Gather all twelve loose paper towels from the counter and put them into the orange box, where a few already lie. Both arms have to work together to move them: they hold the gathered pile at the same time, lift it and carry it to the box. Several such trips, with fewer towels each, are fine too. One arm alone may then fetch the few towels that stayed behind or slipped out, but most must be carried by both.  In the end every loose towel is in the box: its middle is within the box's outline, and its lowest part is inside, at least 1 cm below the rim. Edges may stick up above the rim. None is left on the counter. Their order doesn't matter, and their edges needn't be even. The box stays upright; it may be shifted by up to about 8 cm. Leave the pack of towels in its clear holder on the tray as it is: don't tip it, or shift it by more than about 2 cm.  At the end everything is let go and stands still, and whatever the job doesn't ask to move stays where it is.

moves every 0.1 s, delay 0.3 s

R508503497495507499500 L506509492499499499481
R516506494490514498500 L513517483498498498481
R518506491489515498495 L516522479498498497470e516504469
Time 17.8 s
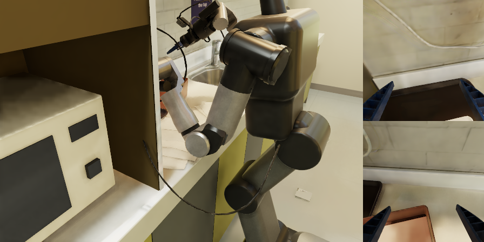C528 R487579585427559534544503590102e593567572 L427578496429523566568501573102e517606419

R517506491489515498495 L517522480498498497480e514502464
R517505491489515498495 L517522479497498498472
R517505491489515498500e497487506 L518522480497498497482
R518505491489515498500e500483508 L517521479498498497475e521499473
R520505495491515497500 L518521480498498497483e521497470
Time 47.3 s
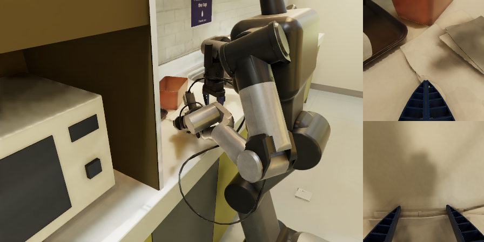C528 R535637532504600505558501419071e580556574 L500635497476553581596501528000e550600384

R497500496 L507506500
R497500496 L507506500
R497500496 L507505500
R497500496 L507505500
R497500496 L507506500
R497500496 L507505500
R497500496 L507505500
R497500496 L507505500
R497500496 L507505500
R497500496 L507505500
R497500496 L507505500
R497500496 L507505500
R497500496 L507505500
R497500496 L507505500
R497500496 L507505500
R497500496 L507505500
R497500496 L507505500
R497500496 L507505500
R497500496 L507505500
R497500496 L507505500
R497500496 L507505500
R497500496 L507505500
R497500496 L507505500
R497500496 L507505500
R497500496 L507505500
R497500496 L507505500
R497500496 L507505500
R497500496 L507505500
R497500496 L507505500
R497500496 L507505500
R497500496 L507505500
R497500496 L507505500
R497500496 L507505500
R497500496 L507505500
R497500496 L507505500
R497500496 L507505500
R497500496 L507505500
R497500496 L507505500
R497500496 L506505500
R497500496 L506505499
R497500496 L506505500
R497500496 L506505500
R497500496 L506505499
R497500496 L506505499
R497500496498496501500 L507505501
R496500495498492502500 L508505502
R496500496498491502500 L509506503
R497500496498491501500 L509506503
R498500497498491501500 L509505503
R498500495497490501500 L510505504
R498500494497494501500 L510505504
R500500500500500500500 L500500500500500500500
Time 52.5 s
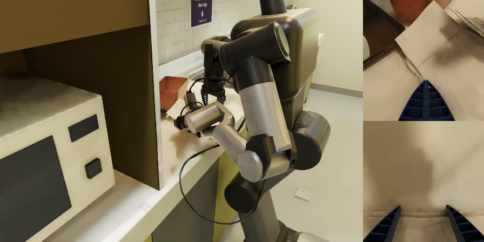C528 R534637532503600504569501428071e580555574 L500635498475553581596502528000e551600385

hold
hold
hold
hold
L501501500
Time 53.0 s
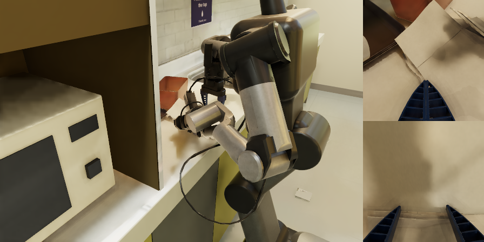C528 R534637533503600504572501430071e581554575 L500635498475553581596502528000e551600385

L501501500
L502502500
L502502500
L501501501
L501501501
L502502500
L502502500
L501501500
L501498500
L501494500
L499494497
L496493495
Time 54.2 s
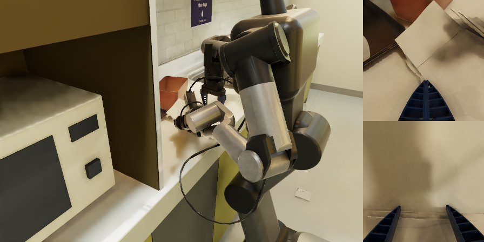C528 R534637533503600504572501430071e581554575 L500635498475553581596502528000e551600385

L490497490500499500500
L485501488499498499500
L485502488499497499500
L488502491
L490502493
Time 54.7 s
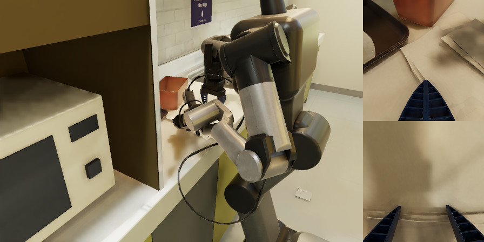C528 R534637532502600503572501431071e581554575 L497633495475554580596500529000e549599383

L491501494500498500500
L492500495
L495500497
L497504498
L498506499
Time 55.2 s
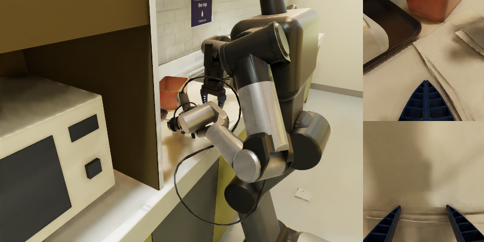C528 R534637532502600503572501431071e581554575 L493634492474555580595500532000e547598381

L500507499
L500504500
L501502500
hold
hold
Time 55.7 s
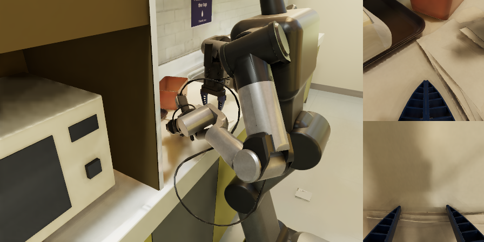C528 R534637532502600503572501431071e581554575 L492636491473555579595500532000e547598380

L502501503
L503502506500501500500
L503503507500502500500
L502502505
L503501505
L504501506499502500500
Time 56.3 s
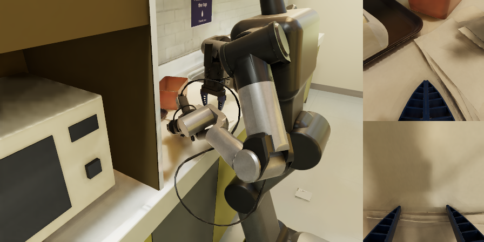C528 R534637532502600503572501431071e581554575 L493636492474555580595500531000e547599381

L505501506
L505501506500502500500
L505501507
L504501507499502500500
L504501506
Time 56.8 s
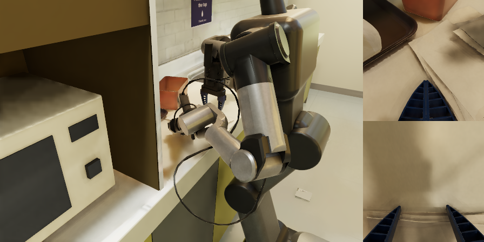C528 R534637532502600503572501431071e581554575 L495636495476555580596500529000e546600383

L505501507500502500500
L507501508500503499500
L508501508500503499500
L510501508500503498500
R498500498 L500500500500500500500
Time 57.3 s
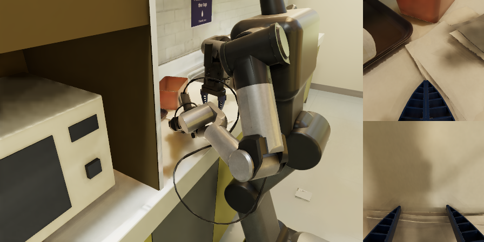C528 R534637533503600504572501431071e581554575 L495636498477555580596501527000e545601385

R498500497 L500500500
R498500497
R498500497
R498500497
R498500497
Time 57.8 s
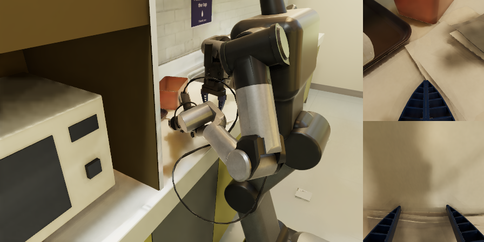C528 R535637533503600504572501430071e581554575 L495636498478555580597502526000e544601385

R498500497
R498500497
R498500497 L501500498
R498500497498499501500 L500499495501501499500
R498500497 L500499493
R499500498 L499499494
L501499494
L502499494500499500500
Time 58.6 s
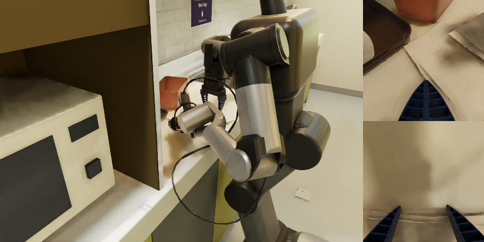C528 R534637532502600503572501431071e581554575 L496636497479555581597500525000e544600384

L503499494500498500500
L503499494
R500500500499500501500 L504499494501498500500
L503499495
L503500500
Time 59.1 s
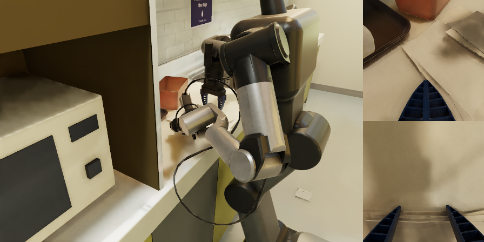C528 R534637532502600503573500431071e581554575 L497636494478555581596500526000e546599381

L503499505
R500500501 L504499507
L504499506
R500500498499501500500 L504499506
R499500496499503500500 L505499507
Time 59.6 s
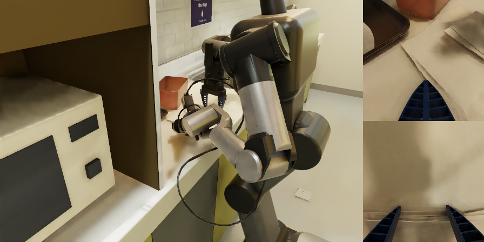C528 R534637532502600502572500431071e582554575 L499636494477555580596500528000e549598381

R498499495499504501500 L507499508500502500500
R497499494 L507499508
R496499492499502501500 L508499509
R495500491498503501500 L509499510501503499500
R494500489498503501500 L511499511501504498500
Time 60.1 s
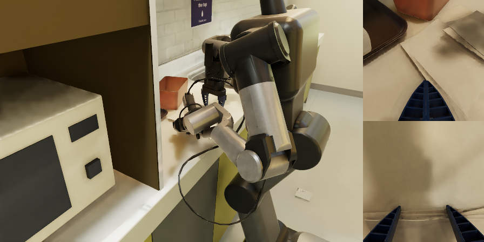C528 R535637533502600502569500428071e582554575 L499636496476555580596501528000e550600384

R493499488498503502500 L513499512501505498500
R500500500500500500500 L500500500500500500500
R500500500500500500500 L500500500500500500500
R500500502
L501499502
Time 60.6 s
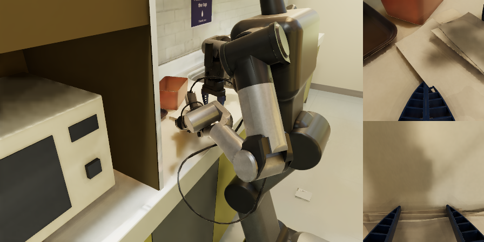C528 R534637531502600502567500426071e581555575 L502636499480555581597500524000e548601385

hold
hold
hold
hold
hold
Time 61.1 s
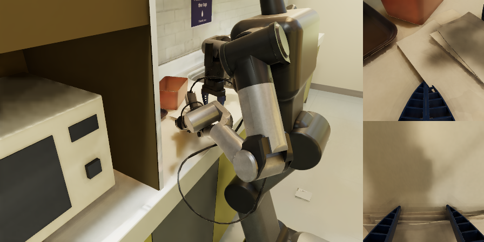C528 R534637531502600502566500425071e581555575 L503636499480555581597500524000e548601385

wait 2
R500500498500502500500 L501501502499502500500
R499500495500504500500 L503502504499503500500
R499500494500503500500 L502502504499503500500
R499500493500503500500 L503501505499503500500
R498500493500504500500 L504501506498504500500
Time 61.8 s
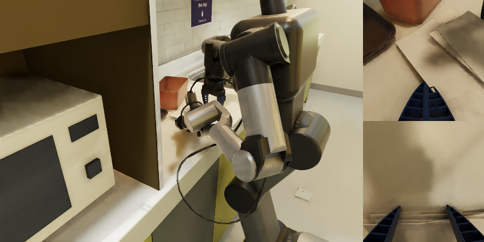C528 R534637530502600502563500422071e581555574 L503636500482555581598500522000e547601386

R498500494 L504501505498503500500
R498500496500501501500 L503501505499503500500
R498500496500502501500 L504501506499503500500
R498500496 L504501506499503500500
R498500496 L504501506500503500500
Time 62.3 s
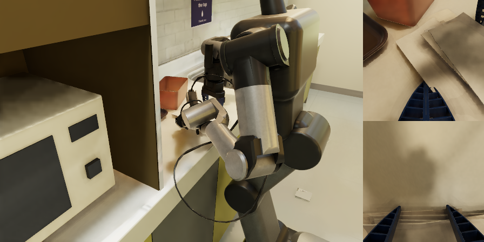C528 R533637528502600502559500419071e579557573 L504636503486557581599500516000e543602388

R498500497499500501500 L504501506
R498500497 L504501506500502500500
R498500498 L503501504
R498500498498500501500 L502501505499502500500
R498500498498500502500 L503501506
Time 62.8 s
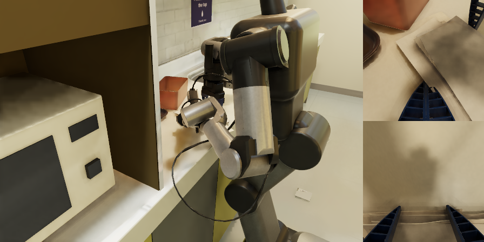C528 R532637526501600501558501419071e578557573 L506636506490557582599500512000e540604390

R498499499498500502500 L503501507500502499500
R499499499499500502500 L503501507
R498499500499500503500 L502501507500502500500
R498500499498500503500 L502501507
R498500499498500502500 L502501507500502500500
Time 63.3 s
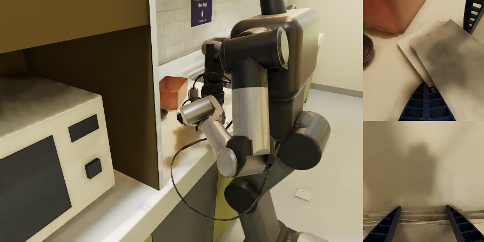C528 R532637525499600499558500419071e580557573 L507636509493557582600500509000e539605392

R498499499498500502500 L503501507
R498499499498500502500 L504501506
R498500498 L504501503
R498499497 L504501501e496500500
R498499497 L504501501
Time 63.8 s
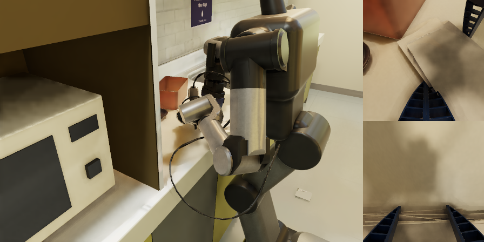C528 R532637526496600497557500418071e582557574 L507636512494557582600501507000e537605395

R498499497 L504501501
R498499497 L503501501
R498499497 L503501501
R498499497 L504501501
R498499496 L504501500
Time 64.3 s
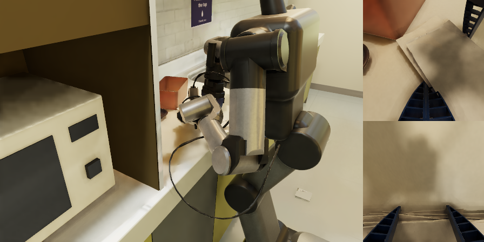C528 R532637526496600497557500418071e583557574 L507636512494557582600501507000e536605395

R498500497 L504501500
R498499497 L503501501
R498499496 L503501501
R498499497 L504501500
R498499497 L504501500
R498500496 L504501501
R498500497 L504501501
R498499497 L503501500
R498499496 L503501500
R498499497 L504501501
R498499497 L504501501
R498500497 L503501500
R498500497 L503501500
R498499496 L504501501
R498499497 L505501499
R498499497 L506501497
R498499497 L507501496
R498499497 L508501496
R497500498 L508501496
R497500498 L508501496
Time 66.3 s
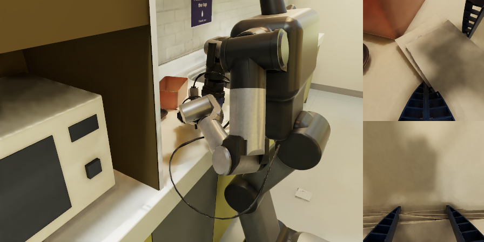C528 R532637526496600497557500418071e583557574 L508636512493557582600501508000e537605394

R497499498 L507501498
R497499498 L507501500
R497499498 L506501500
R497499498 L506501500
R496499499 L506501500
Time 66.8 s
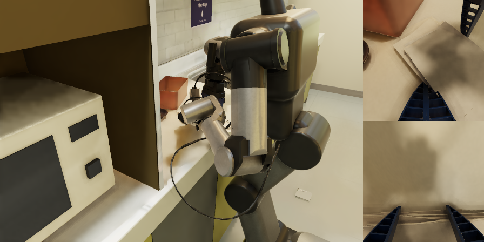C528 R532637526496600497558500418071e583557574 L509636510493557582600501508000e538605393

R496499499 L506501500
R497499498 L506501500
R497499498 L506501500
R496499499 L506501500
R496499499 L506501500
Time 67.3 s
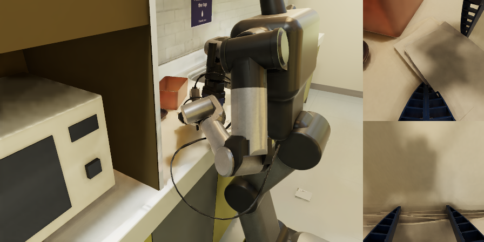C528 R532637526496600497558500418071e583557574 L509636510493557582600501508000e538605393

R496499499 L506501500
R496499499 L506501500
R497499499 L506501500
R496499499 L506501500
R496499498 L506501500
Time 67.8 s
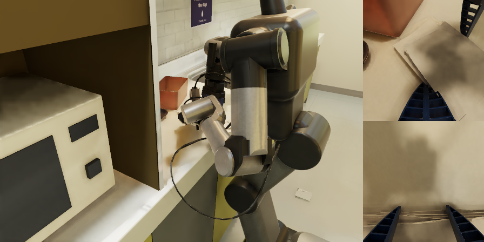C528 R532637526496600497558500418071e583557574 L509636510493557582600501508000e538605393

R496499499 L506501501
R496499499 L506501501
R496499499 L506501500
R496499499 L506501500
R496499499 L506501500
R497499498 L504501503
R497499498 L503501505
R496499499 L501501506
R496499499 L501501506
R497499498 L502501504
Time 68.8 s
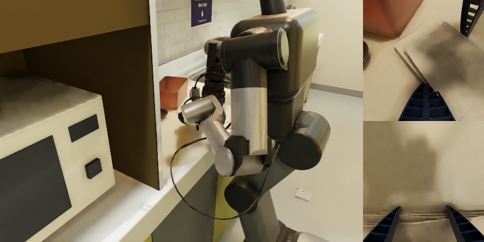C528 R532637526496600497558500418071e583557574 L508636511493557582600501508000e537605393

R497499498 L503501502
R497499498 L503501501
R497499498 L503501501
R497499498 L503501501
R497500498 L503501501
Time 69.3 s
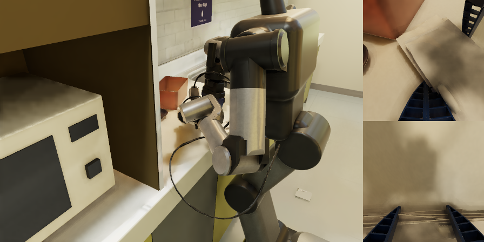C528 R532637526496600497557500418071e583557574 L508636512493557582600501507000e536605394

R497500497 L503501501
R497499497 L503501501
R497499497 L503501501
R497499498 L503501501
R497499497 L503501501
R497500497 L503501501
R497500497 L503501500
R497499497 L503501500
R497499497 L503501501
R497499497 L503501501
R497499497 L503501500
R497500497 L503501500
R497500497 L503501501
R497499497 L503501501
R497499497 L503501500
R497499497 L503501500
R497499497 L503501501
R497500497 L503501501
R497500497 L503501500
R497499497 L503501500
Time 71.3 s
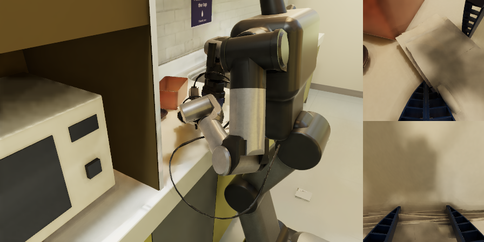C528 R532637526496600497557500418071e583557574 L508636512494557582600501507000e536605394

R497499497 L503501501
R497499497 L503501501
R500498500 L495501494
R503497502 L486500487
R503498502 L481499486
R502500501 L481497489
R502483501498489502500 L498489486501498494514
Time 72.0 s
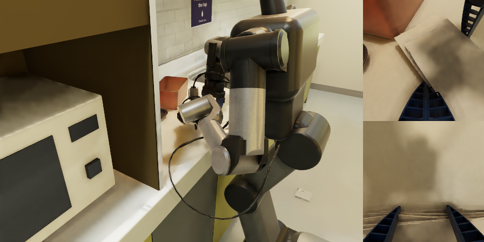C528 R532636526495600496558500418071e584556575 L507636510496557582600499506000e535604393

R503465503496479504500 L512481481503496487508
R498470505498476505500 L517481480503495483510
R496484504501476504500 L514483482503494483500
R495493499503474502532 L509486487503494484510
R492495499505472501532 L506489491502494484508
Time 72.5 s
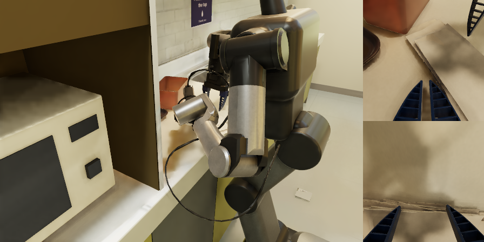C528 R533628527493599491576500435071e587551577 L508630503501555583598483510010e534601386

R491497496506470500520 L504491494502493484511
R489498495507469500500 L503491496503493484508
R487498493508469500500e472505489 L503492496503493484512
R485498493508469501500e471504488 L502492496502493484508
R485498492508470501500 L502493497502493483512
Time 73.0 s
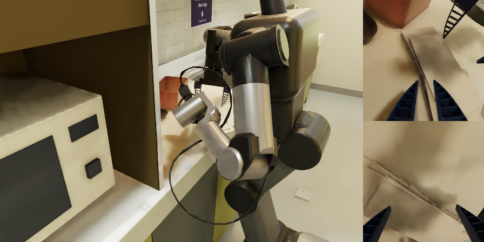C528 R530625525495600497599504484102e580548575 L513625499508550587586453519026e538599382

R485498494509472500500 L502493497502493484509
R486498493508475500500 L501495497502493484513
R487499494507477500500 L501495498502493484509
R490499495506481500500 L500496499501492484513
R491499496505484500500 L500497499501492483509
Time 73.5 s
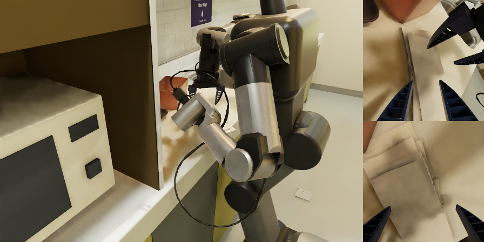C528 R523625522493599508593504536102e567548570 L515621497512543589566429525045e542599381

R494506498504490500500e490494494 L500498499501492483513
R496514500502495501500e494498496 L499500499501492484509
R499510500 L499500500501496491505
R501503500
L498500499
